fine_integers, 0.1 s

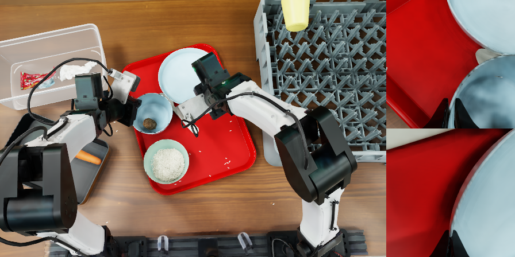R 397 -18 32, 31 17 -93, 80 47 36, 3. L 392 180 44, 48 -47 -74, -51 -84 19, 7. Camera 40 23 891, 30 0 -95, -3 -100 -1
39702,-1763,3176,14485,25320,4628,259,39229,17963,4424,25612,-6181,8766,709

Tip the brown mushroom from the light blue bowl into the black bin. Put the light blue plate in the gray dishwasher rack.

39688,-1789,4862,14481,25256,4918,0,39157,18129,5522,25644,-6273,8936,0
